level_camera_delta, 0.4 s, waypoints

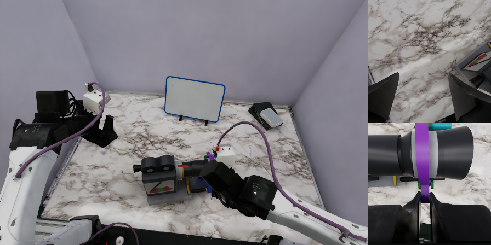R 130 641 255, -8 73 68, 99 -1 13, 13. L -250 524 390, 40 60 70, 87 1 -50, 81. Camera 810, 2 78 63, 100 -3 0

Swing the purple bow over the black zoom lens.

R500499503501501501487 L501500500500500500499
